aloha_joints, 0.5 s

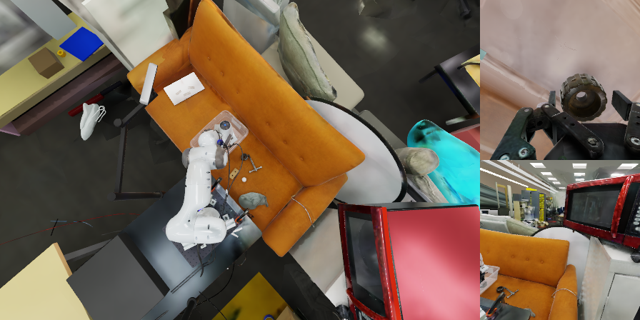R joints 47 85 -6 -80 20 163 76, 459 369 18, 0 -2 -100, 76 65 -1, 77. Camera 242 -9 1575, 11 12 -99, 75 -67 0
[0.816, 1.480, -0.113, -1.389, 0.342, 2.848, 1.330, 0.89]

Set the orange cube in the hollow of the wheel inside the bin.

[0.816, 1.376, -0.104, -1.504, 0.323, 2.863, 1.263, 0.89]
